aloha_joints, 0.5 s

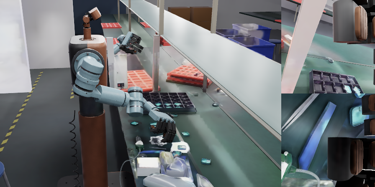R joints 157 -108 -45 51 57 -130 -51, 369 -331 67, -23 -13 -96, 12 98 -16, 39, tips -73 -73 108, -78 -121 115, -58 -137 114, -14 -81 62, 5 -92 53. L joints -86 -27 -134 76 -157 -109 -64, 344 493 348, 78 0 -63, 34 -84 42, 59, tips -74 72 109, -83 142 115, -60 152 113, -12 83 61, 8 92 53. Camera 40 -1768 853, 13 93 -34, 99 -14 0
[-1.507, -0.477, -2.344, 1.333, -2.745, -1.897, -1.122, 0.40, -0.074, 0.072, 0.109, -0.083, 0.142, 0.115, -0.060, 0.152, 0.113, -0.012, 0.083, 0.061, 0.008, 0.092, 0.053, 2.735, -1.890, -0.785, 0.895, 0.990, -2.265, -0.883, 0.27, -0.073, -0.073, 0.108, -0.078, -0.121, 0.115, -0.058, -0.137, 0.114, -0.014, -0.081, 0.062, 0.005, -0.092, 0.053]

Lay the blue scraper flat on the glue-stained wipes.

[-1.507, -0.477, -2.344, 1.333, -2.745, -1.897, -1.122, 0.41, -0.074, 0.073, 0.109, -0.083, 0.141, 0.115, -0.060, 0.152, 0.113, -0.012, 0.083, 0.061, 0.008, 0.092, 0.053, 2.736, -1.899, -0.836, 1.004, 1.091, -2.272, -0.737, 0.29, -0.073, -0.074, 0.108, -0.078, -0.120, 0.115, -0.058, -0.137, 0.114, -0.014, -0.081, 0.062, 0.005, -0.092, 0.053]
